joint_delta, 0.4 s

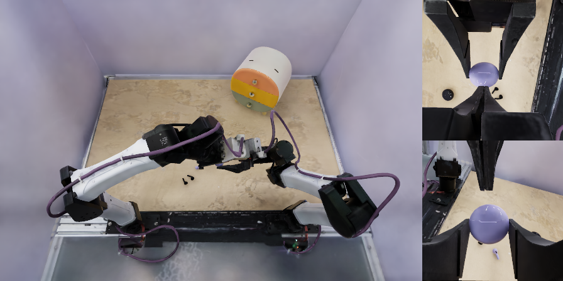R joints 31 74 22 71 -66 2, 174 -22 227, -12 98 13, 97 9 25, 49. L joints -66 83 94 -61 0 23, 157 -8 280, 25 -60 -76, -97 -10 -24, 0. Camera -156 15 951, 49 -1 -87, 0 -100 1

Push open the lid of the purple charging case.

R500500500500500500458 L509516454565502510500
